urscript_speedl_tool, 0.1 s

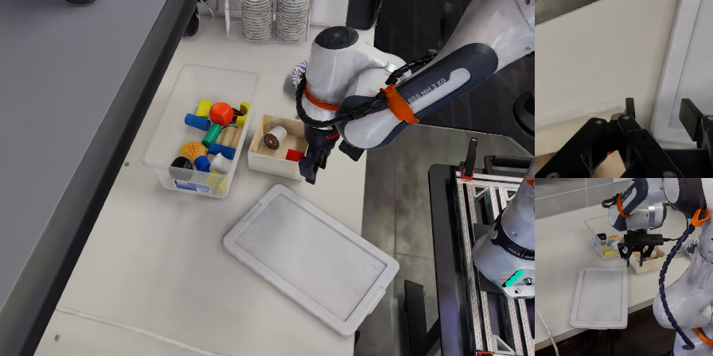R 103 873 663, -1 100 -4, -50 -4 -86, 46. Camera 972, 0 80 59, 100 0 0

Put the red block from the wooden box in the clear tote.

speedl(in_tool([-0.092, -0.085, -0.028, 0.05, -0.05, -0.23]), a=5)
rq_move(122)
